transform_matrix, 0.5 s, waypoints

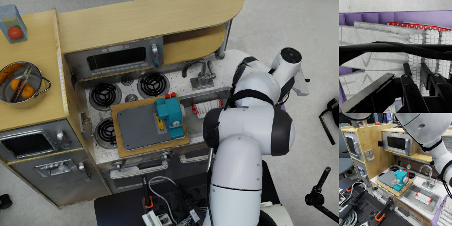R 589 -376 57, 0 0 -100, -100 6 0, 17. Camera -21 131 1462, 41 -8 -91, -19 -98 0
matrix: -0.060 -0.998 0.002 0.589 -0.998 0.060 -0.002 -0.376 0.002 -0.002 -1.000 0.057; gripper: 0.017

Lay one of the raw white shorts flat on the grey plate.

matrix: -0.057 -0.998 -0.005 0.567 -0.998 0.057 -0.003 -0.367 0.004 0.004 -1.000 0.177; gripper: 0.000
